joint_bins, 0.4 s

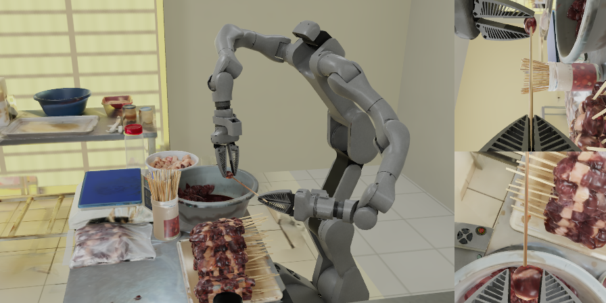R joints 58 7 -112 -77 75 -54 38, 422 185 235, -3 19 -98, 99 16 0, 32. L joints 82 50 -27 -67 90 -65 63, 384 404 225, 77 -64 -1, 0 0 -100, 2. Camera 968 1692 905, -32 -88 -34, -94 34 0

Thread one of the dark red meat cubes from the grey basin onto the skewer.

127 133 129 134 128 127 130 63 128 128 128 128 128 128 128 0
